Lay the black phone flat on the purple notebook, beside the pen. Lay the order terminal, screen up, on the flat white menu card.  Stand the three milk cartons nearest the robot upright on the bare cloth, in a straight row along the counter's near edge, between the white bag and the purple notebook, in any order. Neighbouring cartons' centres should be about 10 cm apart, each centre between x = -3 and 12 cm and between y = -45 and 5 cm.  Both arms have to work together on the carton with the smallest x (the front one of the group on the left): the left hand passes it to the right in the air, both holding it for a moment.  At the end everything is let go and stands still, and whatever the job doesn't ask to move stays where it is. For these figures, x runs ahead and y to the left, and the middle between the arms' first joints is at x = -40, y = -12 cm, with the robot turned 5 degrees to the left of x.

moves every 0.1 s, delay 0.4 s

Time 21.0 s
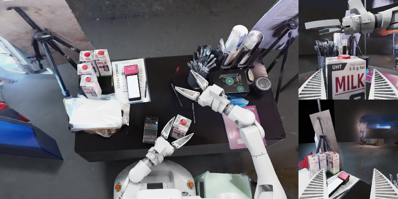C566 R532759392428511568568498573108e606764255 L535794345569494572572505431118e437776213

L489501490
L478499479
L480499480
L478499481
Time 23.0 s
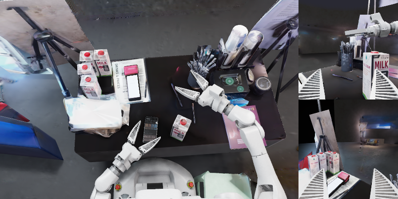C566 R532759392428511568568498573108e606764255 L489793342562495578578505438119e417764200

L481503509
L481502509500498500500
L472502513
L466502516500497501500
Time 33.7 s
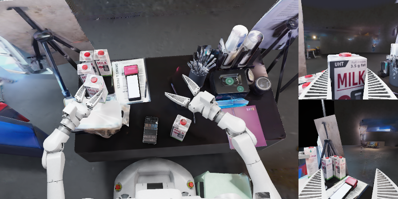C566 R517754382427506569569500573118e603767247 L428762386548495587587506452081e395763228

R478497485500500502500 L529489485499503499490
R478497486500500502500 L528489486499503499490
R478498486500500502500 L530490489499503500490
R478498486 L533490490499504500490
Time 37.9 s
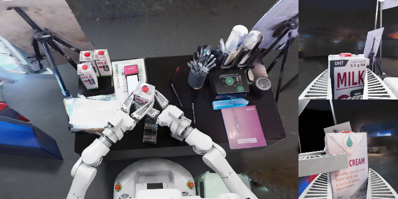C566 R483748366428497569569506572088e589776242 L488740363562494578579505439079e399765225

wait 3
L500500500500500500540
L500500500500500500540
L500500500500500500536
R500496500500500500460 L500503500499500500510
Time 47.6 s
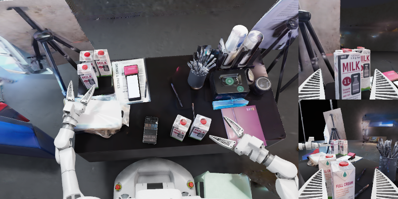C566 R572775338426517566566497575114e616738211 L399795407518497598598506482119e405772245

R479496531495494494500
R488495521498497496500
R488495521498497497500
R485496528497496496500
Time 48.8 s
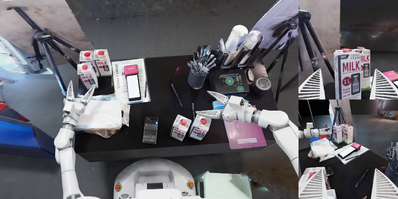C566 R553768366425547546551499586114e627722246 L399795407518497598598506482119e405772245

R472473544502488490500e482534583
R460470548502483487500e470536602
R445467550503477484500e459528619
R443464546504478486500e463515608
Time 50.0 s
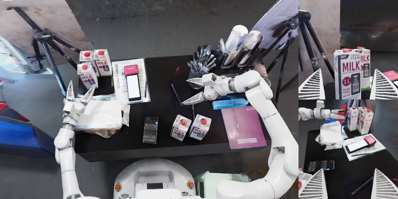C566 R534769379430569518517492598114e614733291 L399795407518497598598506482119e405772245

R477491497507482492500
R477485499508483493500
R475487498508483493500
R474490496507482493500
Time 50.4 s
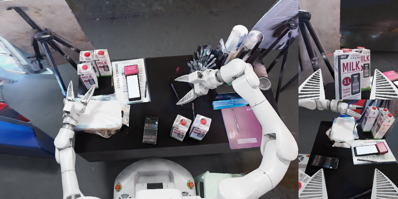C566 R525771376435576505490485598114e608727302 L399795407518497598598506482119e405772245

R475491496507482492500
R474489496507482492500
R475493494507482492500
R475496493506482492500
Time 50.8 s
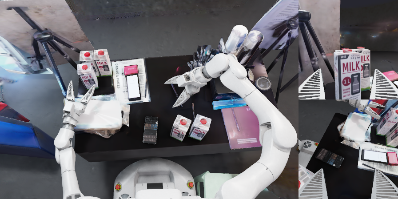C566 R518771373444583496465480591114e604717310 L399795407518497598598506482119e405772245

R478504491506482492500
R479508490506482492500
R482518487505482492500
R483522486505482492500
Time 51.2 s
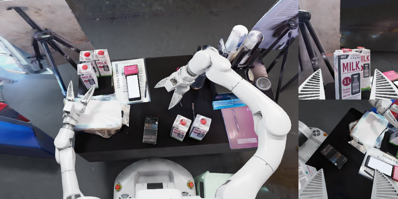C566 R511771370456589490441480578114e597707317 L399795407518497598598506482119e405772245

R485527483505483492500e483490509
R487529482504484492500e484488507
R489515490504488495500
R491518490504489496500
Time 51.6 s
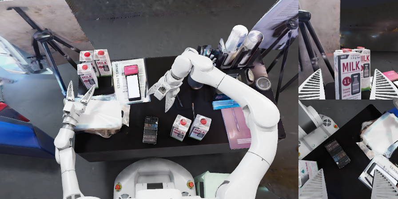C566 R505778366470595489422482559114e589702322 L399795407518497598598506482119e405772245

R493528486504488495500
R492528484503489495500e487490505
R492529483503489495500e485487505
R490523488504487496500
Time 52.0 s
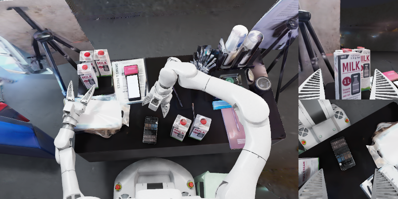C566 R503788361481598490411487543114e583700324 L399795407518497598598506482119e405772245

R492523488504488496500
R494517490502493497500e488492503
R495515490501495498500e489489503
R494510494503494498500
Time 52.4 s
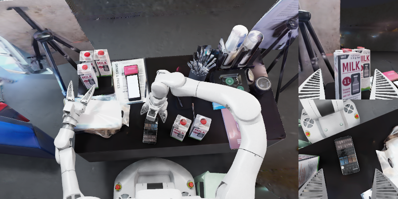C566 R502799356490599492404492528114e579698326 L399795407518497598598506482119e405772245

R495511494502494498500
R496510495502495499500
R497510495501496499500e492493501
R497509495e492491501
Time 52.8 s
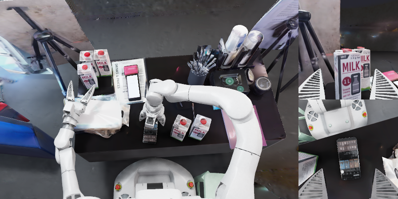C566 R501806353495600494402496518114e574697327 L399795407518497598598506482119e405772245

R495503498501498500500
R496503498501498500500
R497504497501498499500
R498505498501498499500
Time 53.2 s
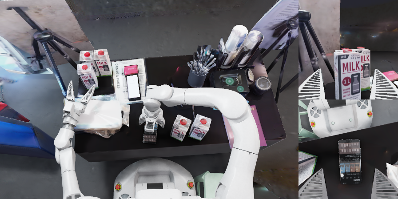C566 R500811351497600496401498513114e572696327 L399795407518497598598506482119e405772245

R498505498501498500500
R499504498e497495500
R499502498e497495500
R497498500
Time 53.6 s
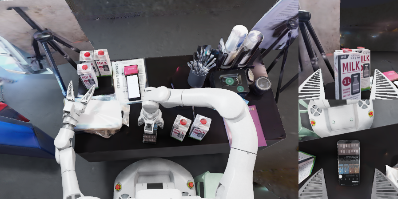C566 R500812351498600497401499510114e570694327 L399795407518497598598506482119e405772245

R497499499
R497499499
R497499499
R498499499
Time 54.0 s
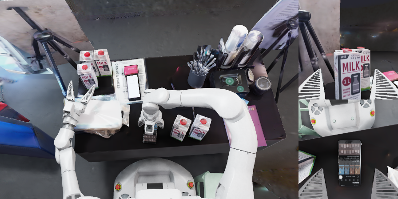C566 R500813351498600498400499509114e569693327 L399795407518497598598506482119e405772245

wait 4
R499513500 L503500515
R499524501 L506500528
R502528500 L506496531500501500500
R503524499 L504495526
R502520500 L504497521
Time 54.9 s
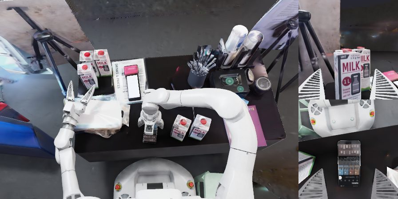C566 R499814350497600498400497509114e569694328 L400796409518497598598506482119e405772248

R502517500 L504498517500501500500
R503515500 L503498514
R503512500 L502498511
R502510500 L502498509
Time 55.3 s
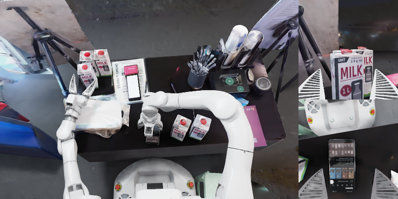C566 R499822351497600498400498509114e567699328 L402795420519498598598506481119e405771257

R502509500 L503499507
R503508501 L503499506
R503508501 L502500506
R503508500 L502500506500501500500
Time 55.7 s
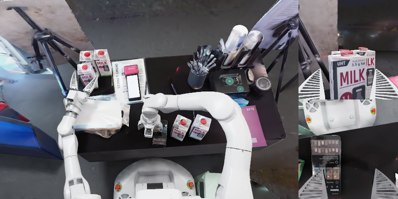C566 R498826350497600497400498509114e566702328 L402795424520498598598506481119e405770262

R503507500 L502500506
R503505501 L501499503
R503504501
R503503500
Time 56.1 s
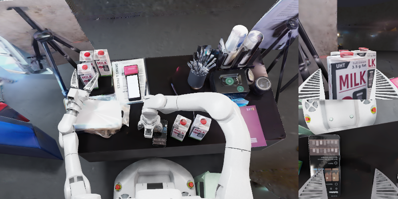C566 R498829350497600497400498509114e566703328 L403795427520498598598506480119e405769265

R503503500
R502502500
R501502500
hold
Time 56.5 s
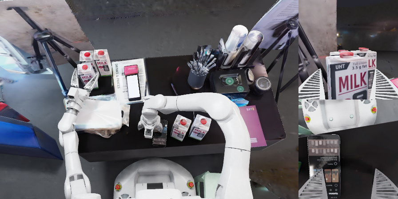C566 R499829351497600498400498509114e566703328 L403795427520498598598506480119e405769266

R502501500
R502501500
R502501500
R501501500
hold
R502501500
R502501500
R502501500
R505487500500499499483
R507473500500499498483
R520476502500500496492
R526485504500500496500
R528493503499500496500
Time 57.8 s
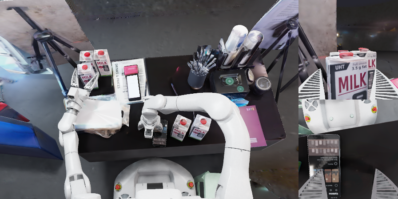C566 R499829351498600498400498509106e566702328 L403795427521498598598506480119e405769266

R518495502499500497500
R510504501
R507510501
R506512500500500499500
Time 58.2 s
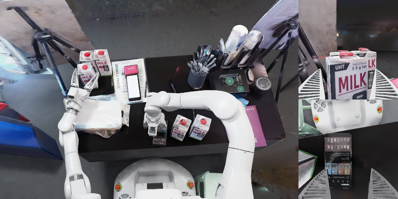C566 R508822352503600497400504508096e569698328 L403795427521498598598506480119e405769266

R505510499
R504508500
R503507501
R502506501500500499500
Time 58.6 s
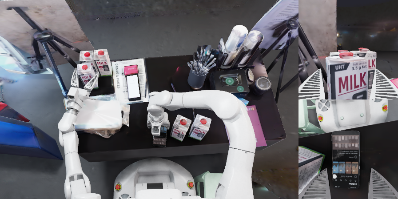C566 R512825352505600497401506508096e570698328 L403795427521498598598506480119e405769266

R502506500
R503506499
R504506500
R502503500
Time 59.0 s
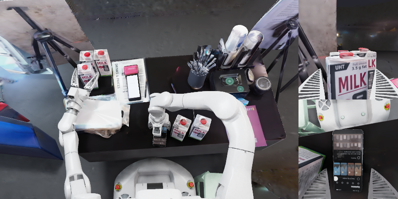C566 R513827353506600497401506509096e570700328 L403795427521498598598506480119e405769266

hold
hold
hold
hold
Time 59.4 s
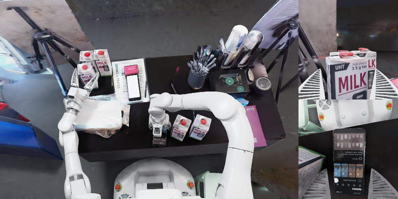C566 R514829352506600497401507508096e570701328 L403795427521498598598506480119e405769266

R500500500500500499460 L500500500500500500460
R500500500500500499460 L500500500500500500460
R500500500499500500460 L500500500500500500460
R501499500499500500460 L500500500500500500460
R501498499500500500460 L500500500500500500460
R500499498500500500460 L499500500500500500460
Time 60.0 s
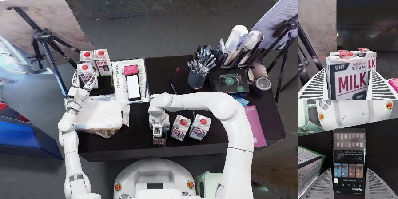C566 R513829353507600497401507508069e570701328 L404795427521498598598506479086e405769266

L499500500500500500460
R499491500 L499492501
R498483499 L500484500
R496472499 L500471500
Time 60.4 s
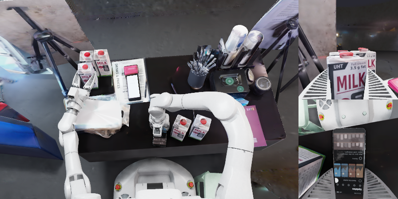C566 R513829352507600497401507508070e570701328 L404795427521498598598506479084e405769266

R493463500 L498459500
R493457501 L498451497
R493454500 L500450493
R494471500 L500467494
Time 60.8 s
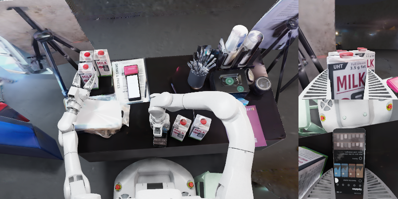C566 R514824351507600497401507508070e571698327 L405792427521500598597506479083e404769264

R497488501 L500485498
R498497499 L499495500
R498497499 L498492500
R498497499 L498492500
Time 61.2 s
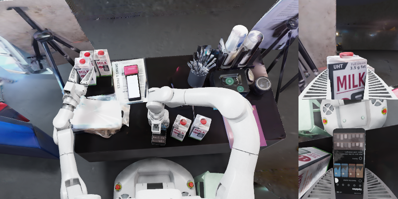C566 R512810352507600497401507508070e572691327 L404777425521499598598507479083e402769260

R498497499 L498492500
R498498499 L499493501
R499499499 L499495501
L500496500
L500497500
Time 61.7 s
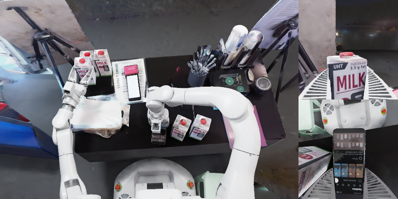C566 R512809352507600497401507508070e572689326 L404777425521499598598506479083e402768259

L500498500
hold
hold
R500495514502499500490
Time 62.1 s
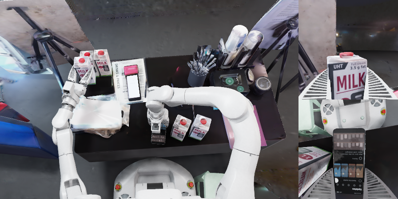C566 R511809351507600497401507508070e572689326 L404776425521498598598506479083e402768259

R500490529503499501490
R501491530504499501490
R501491529504498501490 L507500494500501499490
R501490533504498501490e495494500 L514501488501502499490
R500489537505498502490e494495500 L519505484500502500490
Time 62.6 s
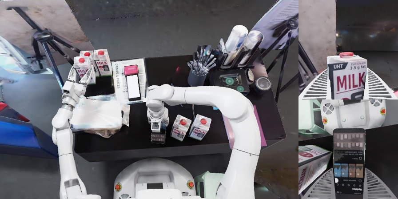C566 R511807356506600499400506508070e571689326 L404776425521498598598506479083e402769259

R501493524504498501490 L513506489
R505493524503498501490 L515505488499502500490
R508491531504498501490 L520507483499503500490
R509490536505499501490 L525507479499504500490
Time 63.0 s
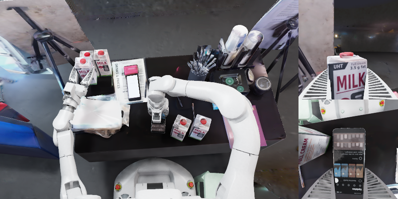C566 R511803369503600504400503505070e570688327 L408775422523497597597506478083e403770256

R505495521503499501490 L516508487
R513496517502499501490 L516508487498502500490
R522494521503498502490 L522507482499503500490
R528493526504498501490 L527507478499504500490
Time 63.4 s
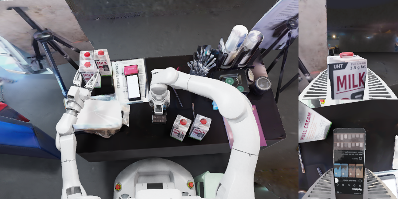C566 R513799380502600510400502503070e571688326 L415775416526496597596507475083e404771251

R534495518 L527508478499504499490
R538497510501499500490 L527507479499504499490
R541498506 L526508479499503500490
R526499503 L517506486
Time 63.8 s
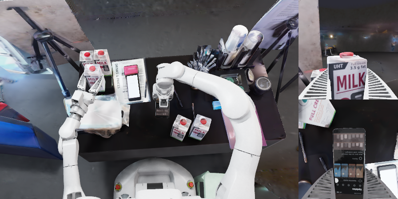C566 R519797388499599513400499500070e575688325 L422776410529497596596507471083e405772245

R525501500501499500490 L517506486499502500490
R533502498e525504489 L521505483499503500490
R540501497e528505487 L526506479499504500490
R524501498 L517507486
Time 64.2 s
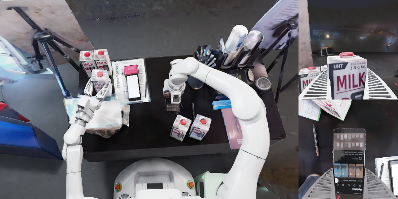C566 R532795391499599514400499499070e583687323 L431777403533497594594506468083e406773238

R524502497499499501490 L517506486500502501490
R532502498 L522505482500503501490
R541502497 L526505479499504500490
R527501499 L516505486
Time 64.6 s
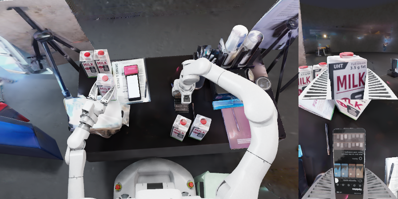C566 R543795391499599515400499498070e591688319 L438777398536497593593505464083e408773233

R526501498500499499490 L517506486499502500490
R533502497 L522507482500503500490
R540502496 L527506479500504500490
R525501497e514508490 L517505486
